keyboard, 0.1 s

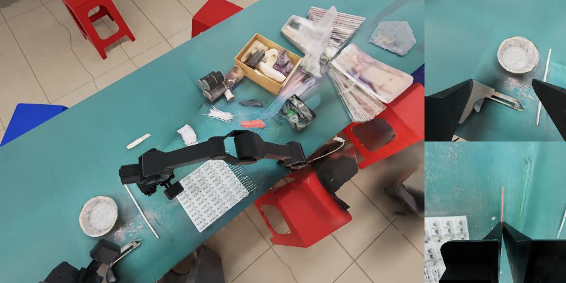R -186 759 123, -12 99 8, -59 -14 79, 0. L -347 623 -144, -49 81 33, 55 -1 84, 86. Camera 785, 0 95 32, 100 1 0

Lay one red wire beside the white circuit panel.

R> f3
